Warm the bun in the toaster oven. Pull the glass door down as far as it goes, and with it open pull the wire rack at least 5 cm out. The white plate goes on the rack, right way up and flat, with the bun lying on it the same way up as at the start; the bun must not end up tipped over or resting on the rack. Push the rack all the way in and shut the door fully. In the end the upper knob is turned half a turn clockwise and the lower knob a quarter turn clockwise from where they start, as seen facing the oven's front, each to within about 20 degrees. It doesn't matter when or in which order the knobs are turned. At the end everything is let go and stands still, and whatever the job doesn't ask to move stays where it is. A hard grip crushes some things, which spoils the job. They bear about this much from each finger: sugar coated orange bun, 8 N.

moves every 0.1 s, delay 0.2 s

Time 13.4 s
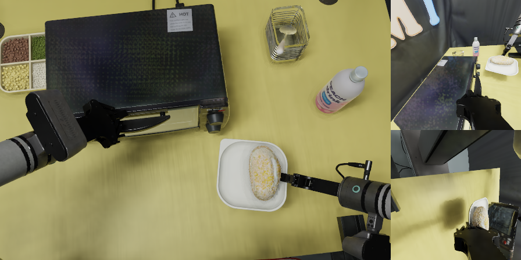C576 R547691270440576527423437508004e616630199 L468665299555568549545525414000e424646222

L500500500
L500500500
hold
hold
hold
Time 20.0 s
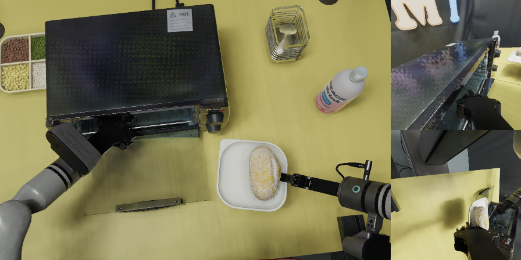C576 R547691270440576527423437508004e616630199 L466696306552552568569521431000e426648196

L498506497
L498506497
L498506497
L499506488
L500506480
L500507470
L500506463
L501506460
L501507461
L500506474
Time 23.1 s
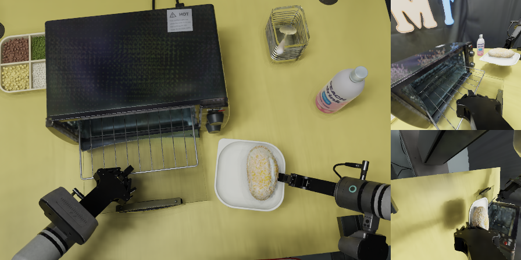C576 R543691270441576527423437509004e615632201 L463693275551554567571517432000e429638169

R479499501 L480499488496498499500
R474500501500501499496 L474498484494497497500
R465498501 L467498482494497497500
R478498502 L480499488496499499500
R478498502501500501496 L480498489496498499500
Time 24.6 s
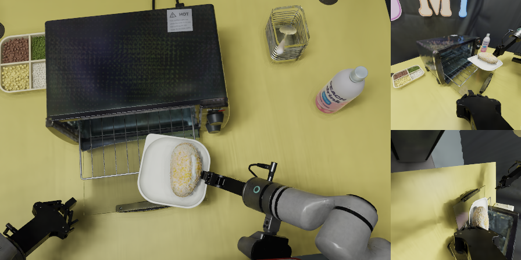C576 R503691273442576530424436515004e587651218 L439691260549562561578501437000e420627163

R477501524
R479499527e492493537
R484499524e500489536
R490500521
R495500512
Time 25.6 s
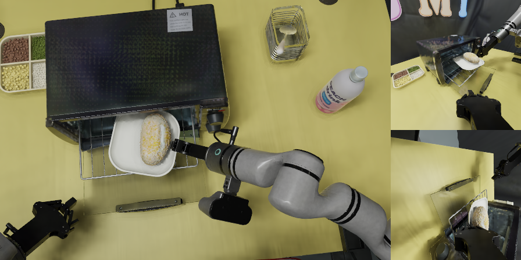C576 R490692289442576530424436513004e582646241 L439691260549561562578501437000e420627163

R497500506e504492513
R497500505e505490514
R499500507
R499500507
R498499504
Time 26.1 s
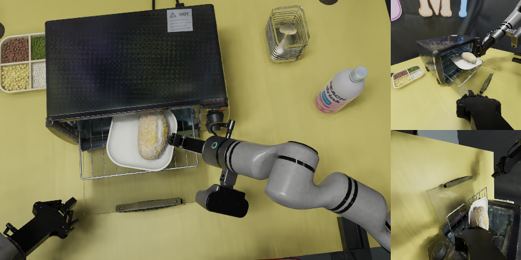C576 R489693292442576530424436513004e583643246 L439691260549561562578501437000e420627163

R499499502
R499499501e501496505
Re501496505
hold
hold
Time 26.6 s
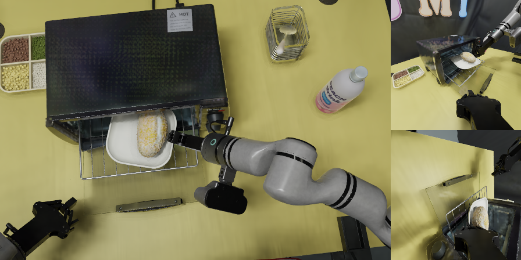C576 R488692293442576530424436513004e583642247 L439691260549561562578501437000e420627163

hold
R500503500
R500505500
R500506500
R499506500
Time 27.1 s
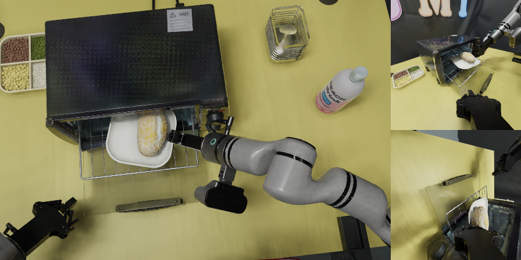C576 R488693293442576530424436513004e583642247 L439691260549561562578501437000e420627163

R499506499
R499505499e503496505
R500505500e504495506
R502505501
R502505500
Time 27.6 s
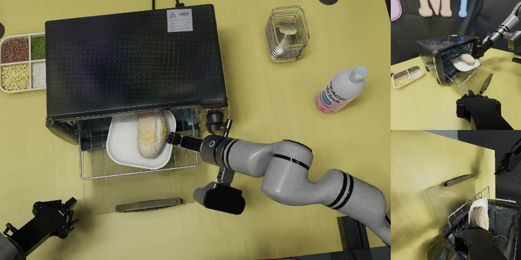C576 R488696293442575530424436513004e583642247 L439691260549561562578501437000e420627163

R502506499
R502508499
R500500500500500500496
R500500500
hold
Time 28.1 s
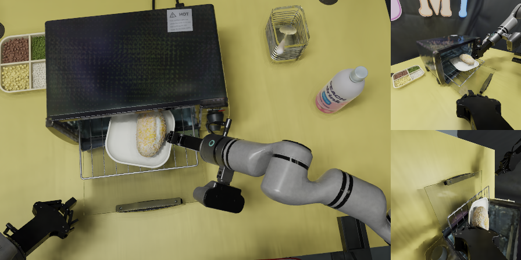C576 R487696294441574531425435512004e584642247 L439691260549561562578501437000e420627163

hold
R500501499500500500514
R500501499500500500508
R500501500500500500506
R502503499
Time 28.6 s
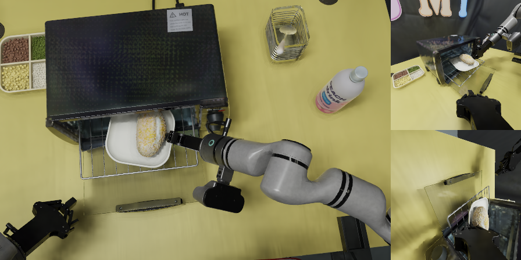C576 R487696294441574531425435512008e584642247 L439691260549561562578501437000e420627163

R502503499
R502503499
R502503499
R502503499
R502503499
R502503499
R502503499
R502503499
R502503499
R502503499
R509495495
R516488492
R526486493503506504508
R534489493505511508508
R529496494503509506505
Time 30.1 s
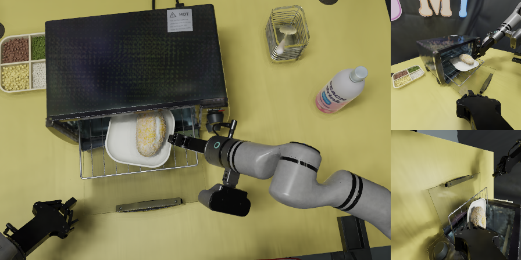C576 R492691292439572534427433513014e589642243 L439691260549561562578501437000e420627163

R526497496503509506509 L514504503
R525496496505510507508 L529508506
R528499494504510507505 L536509507
R518500496502506504500 L520506504
R513503498503506504507e498503465 L520506505
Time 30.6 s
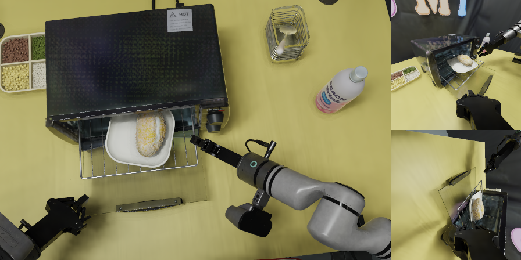C576 R504689290438563547438424519025e599645223 L446693262550562561578500437000e423629163

R511502499505508507507e492504454 L527509506
R514506497503511509505 L536509507
R509503498502507505500 L521505506
R506503499503508505505 L520504509
R505502501505510508505 L526507514
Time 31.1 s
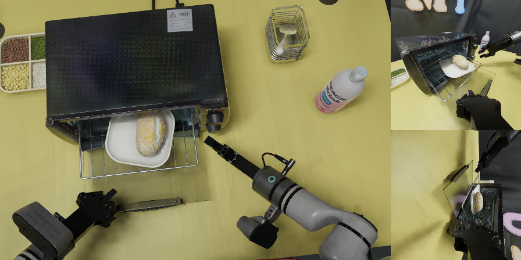C576 R511691289439554558449417523032e599646203 L459697265550562561578500437000e428634164

R506504499504509508500 L528505513
R507503500505511509506e474499467 L517502518
R508505500506514510506e469499468 L512500523
R509508501505518514508 L507499529
R508508501506516513506 L502499532
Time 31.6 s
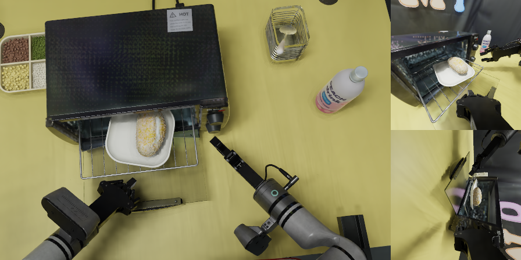C576 R515694289445539574466409523040e590646189 L469700273549562561578500438000e431641171

R508508501507515512508 L498498536
R508508502507515512506 L499498535
R504503501504509507500 L500498522
R500498501502503502500 L500498519
R500497501 L499499520
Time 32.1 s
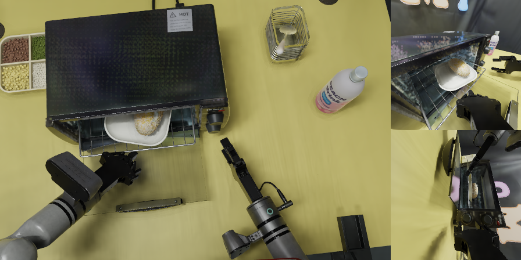C576 R518699289459523588490403520050e580647184 L468700288549562561578501437000e428646185

L499497522e490501521
L501498514e491499514
L500498511
Re505501504 L500499510
Re506501504 L499498511
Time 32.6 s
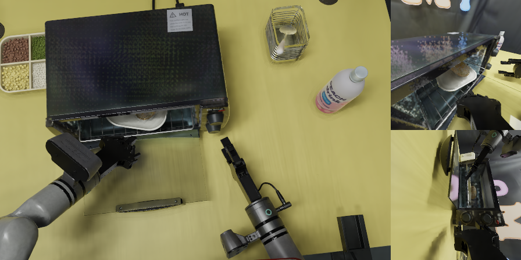C576 R518698289460522589490402520050e579648184 L467700295549562561578500437000e425647192

L499498508
L500499507
L500499506
L499499507
L499499507
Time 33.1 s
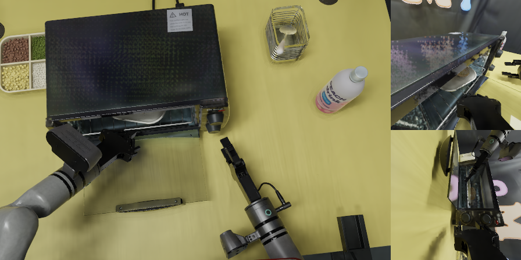C576 R518698289460522589491402519050e580648185 L467700299549562561578500437000e424648196

L499498508
L499496507
Re505501504 L499495506
Re505501504 L499495505
L498495505
